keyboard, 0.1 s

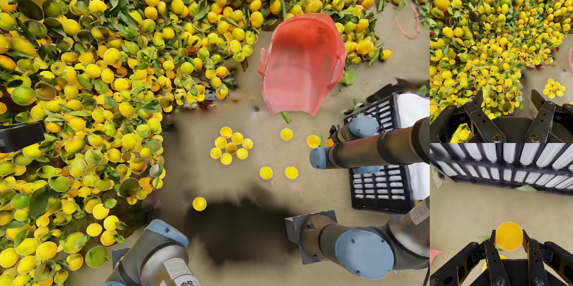R 636 915 207, 27 96 1, 9 -1 -100, 47. L -303 351 94, -6 87 48, 99 0 13, 88. Camera 958, 8 97 21, 100 -8 0

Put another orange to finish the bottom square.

R> a18 r15 s10 k1 q5 x40
